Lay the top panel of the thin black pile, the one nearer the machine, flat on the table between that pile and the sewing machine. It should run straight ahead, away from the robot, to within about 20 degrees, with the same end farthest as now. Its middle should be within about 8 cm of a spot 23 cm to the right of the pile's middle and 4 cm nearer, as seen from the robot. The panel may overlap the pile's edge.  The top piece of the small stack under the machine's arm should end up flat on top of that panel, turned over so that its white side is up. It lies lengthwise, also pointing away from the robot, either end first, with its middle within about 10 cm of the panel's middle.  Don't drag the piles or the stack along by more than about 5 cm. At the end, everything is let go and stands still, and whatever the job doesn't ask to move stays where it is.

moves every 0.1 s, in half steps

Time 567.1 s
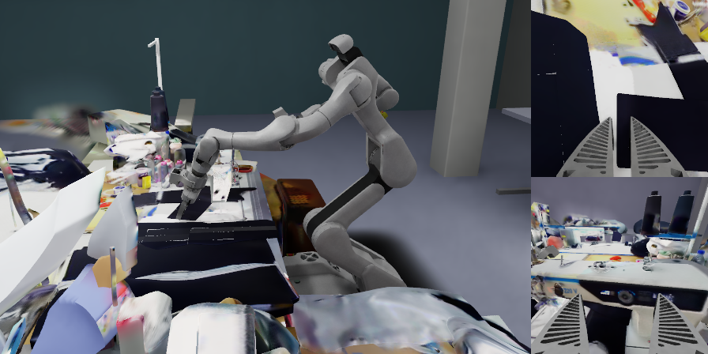C521 R475657784408535481480500598118e638607796 L409712700461588529517477596028e514604655 E500536

L496506497
L500512502
L500510502
L500500500
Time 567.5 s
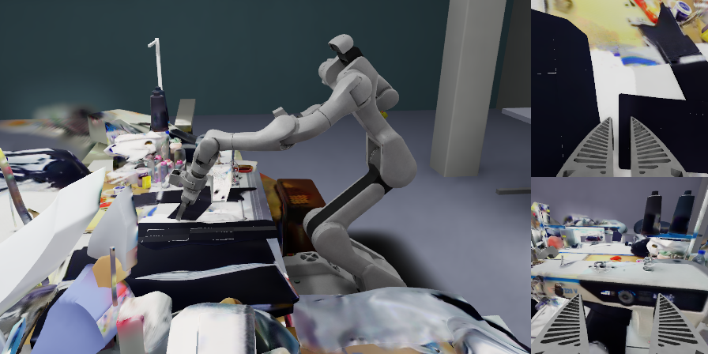C521 R475657784408535481480500598118e638607796 L408712699461587529517476596028e514604655 E500536

L500500500
hold
L504506499
L504508501500500498485
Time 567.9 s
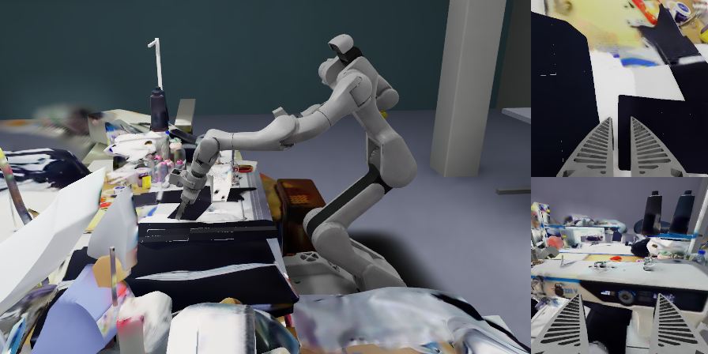C521 R475657784408535481480500598118e638607796 L408712699461587529517476596024e514604655 E500536

L502510498500500498485
L502508500500500500479
L499506504500500500488
L500506502500500500493
